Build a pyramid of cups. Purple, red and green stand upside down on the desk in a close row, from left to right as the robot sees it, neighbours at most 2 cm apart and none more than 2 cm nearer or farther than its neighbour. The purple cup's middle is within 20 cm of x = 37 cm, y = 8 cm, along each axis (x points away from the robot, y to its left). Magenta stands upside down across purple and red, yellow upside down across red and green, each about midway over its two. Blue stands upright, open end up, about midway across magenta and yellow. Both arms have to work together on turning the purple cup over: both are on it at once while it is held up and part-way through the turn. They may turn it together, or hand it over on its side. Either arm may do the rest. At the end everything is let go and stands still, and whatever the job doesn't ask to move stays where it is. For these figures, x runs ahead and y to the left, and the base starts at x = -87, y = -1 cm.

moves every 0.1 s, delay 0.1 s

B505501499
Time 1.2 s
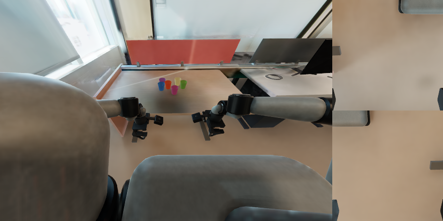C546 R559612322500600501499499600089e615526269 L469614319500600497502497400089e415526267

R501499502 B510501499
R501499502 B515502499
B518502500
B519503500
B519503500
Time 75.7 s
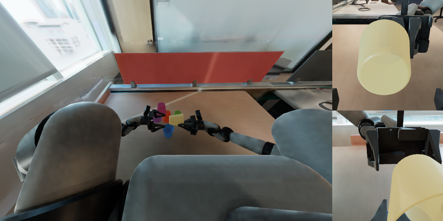C546 R517612332400501504504500600005e611571265 L499612339600501499499499400083e420566271

R500498501 L499497503
L499498503
L499498503
L499498502
hold
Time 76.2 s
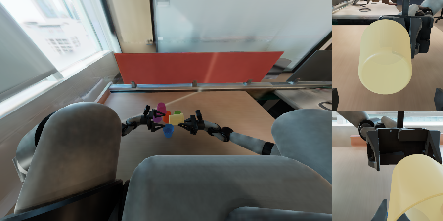C546 R517611332400501504504500600005e611572265 L498611340600501500500499400083e420566271

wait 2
R496500500 L505499501501500499500
R491500500 L509497501501500497500
R487501500 L514498501
R485502500 L514500500
R485502498 L513502499499500500495
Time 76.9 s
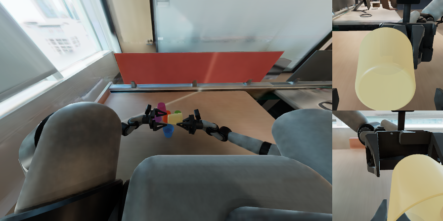C546 R514611333400500505505500600005e610573265 L502610341600497500500501400083e421567272

R486502497 L512502498499500501495
R492502498 L509502497499501501491
R495501498 L506502496499501500491
R498501498 L504502497499501501491
R498501498 L503502498499501501491
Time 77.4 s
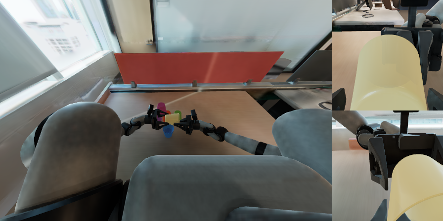C546 R511611332400499505505500600005e608575266 L504610341600498501501501400069e421568272

R498501498 L503502498499501501491
R498501497 L503502497499501500491
R498501496 L503501498499501500491
R498501497 L502501498500500500495
R498500498 L502500499500500500495
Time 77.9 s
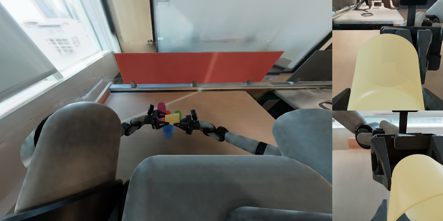C546 R511611333400500506506500600005e608575266 L504611341600498501501500400060e422568273

R498500498500500500528 L502500499500500500495
R498500498500500500528 L502499499500500500506
R500500500500500500518
R503501504 L498501501
R502501503 L498501501
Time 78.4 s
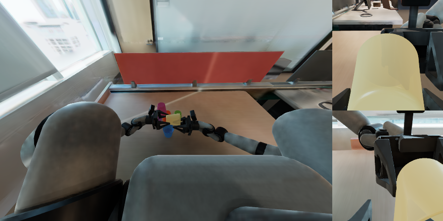C546 R509611331400500504504500600031e608575266 L506610340600498500500500400060e422568272

R502500503 L498501501
R502500502 L498500501
R508501502 L493500501
R513501501 L487500501
R516501499 L484501499
R517500499 L482500500
R513502499500500497500 L486498504500500503500
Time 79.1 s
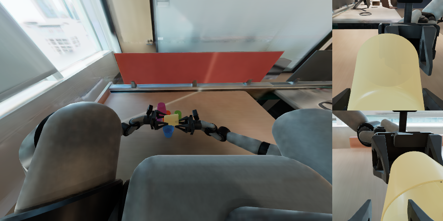C546 R513611332400500504504500600031e610573266 L502611340600499500500500400060e421567272

R509505499500500494500 L491498507500500506500
R505508498500500488500 L495496514500500512500
R501508498501500484500 L497493519501500517500
R500508497501499482500 L499490520502501519500
R501510498500500482500 L499491520501501519500
